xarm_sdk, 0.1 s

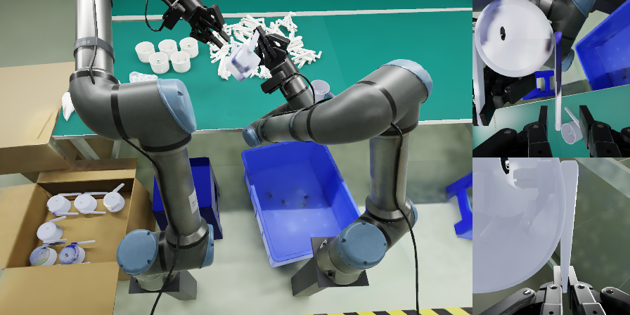R 564 -47 475, 63 54 56, -17 -61 77, 7. L 582 62 431, -34 -70 -62, 17 61 -78, 32. Camera -192 38 1005, 52 -1 -86, -3 -100 -1
right.set_servo_cartesian([564.2, -46.7, 474.8, 53.9, -16.9, 142.7])
right.set_gripper_position(67)
left.set_servo_cartesian([582.2, 61.8, 430.5, -128.8, -4.9, 158.4])
left.set_gripper_position(310)

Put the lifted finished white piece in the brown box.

right.set_servo_cartesian([564.2, -46.7, 474.8, 54.0, -16.9, 142.7])
right.set_gripper_position(0)
left.set_servo_cartesian([577.9, 53.2, 425.5, -128.8, -4.9, 157.6])
left.set_gripper_position(313)
